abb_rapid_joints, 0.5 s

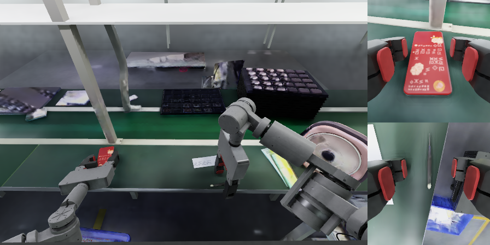R joints 155 -104 35 47 43 -99 -50, 553 -182 756, 0 0 -100, -99 -15 0, 106. L joints -83 -66 143 -99 54 61 -90, 701 428 762, 85 16 -51, 17 -99 -4, 106. Torso joints 582. Base. Camera 133 0 1528, 74 0 -68, 0 -100 -1
T_ROB_R: MoveAbsJ [154.8,-104.2,35.3,46.8,43.4,-99.1,-50.0], vmax, fine, tool0;
T_ROB_R: g_MoveTo 106.0;
T_ROB_L: MoveAbsJ [-83.4,-65.9,142.5,-99.0,53.7,61.2,-90.2], vmax, fine, tool0;
T_ROB_L: g_MoveTo 105.8;
Set_torso [581.8];
Set_base [0.0,0.0,0.0];

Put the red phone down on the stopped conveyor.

T_ROB_R: MoveAbsJ [154.5,-104.2,35.0,46.4,43.3,-98.3,-50.1], vmax, fine, tool0;
T_ROB_L: MoveAbsJ [-83.4,-66.2,142.4,-97.8,54.7,60.4,-91.2], vmax, fine, tool0;
T_ROB_L: g_MoveTo 106.0;
Set_base [-0.1,0.0,0.0];
